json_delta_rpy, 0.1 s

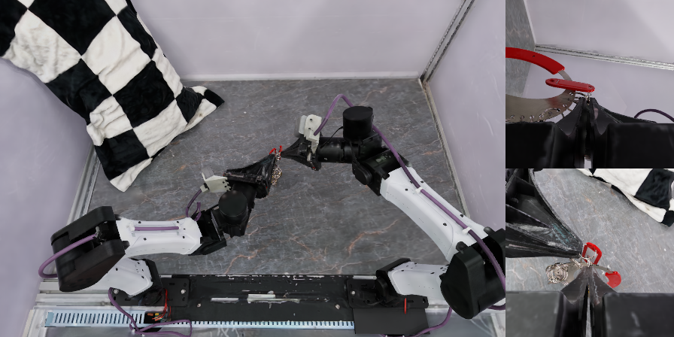R 279 -43 250, 22 94 -26, 96 -17 22, 1. L 268 -3 240, 97 -24 -3, 6 15 99, 2. Camera -164 9 963, 49 3 -87, 1 -100 -3

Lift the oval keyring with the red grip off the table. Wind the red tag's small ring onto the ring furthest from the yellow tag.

{"right": {"position": {"x": -2.3, "y": 0.4, "z": -0.1}, "rotation": {"roll": 0.2, "pitch": 0.0, "yaw": 0.6}, "grip": 0.00}, "left": {"position": {"x": -1.9, "y": 0.5, "z": 0.2}, "rotation": {"roll": 0.3, "pitch": -0.3, "yaw": -1.4}, "grip": 0.00}}
